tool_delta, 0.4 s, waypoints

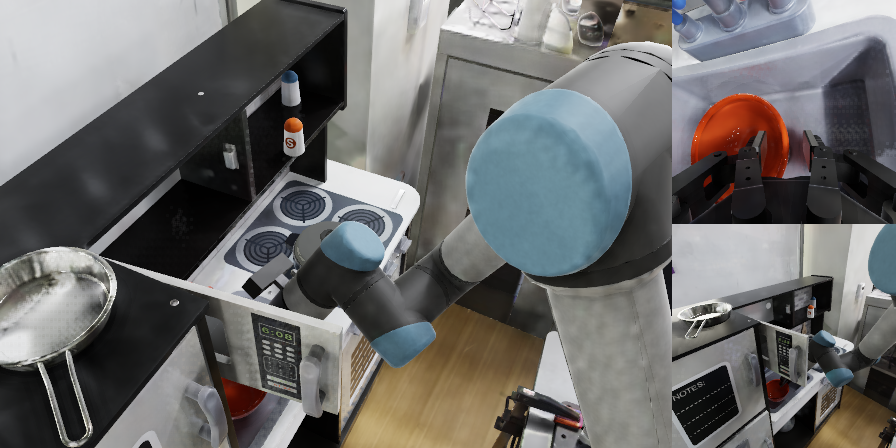R -131 790 514, -55 83 -5, 43 34 84, 34. Camera 772, 0 70 72, 100 0 0

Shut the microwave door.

R501477353478505518501
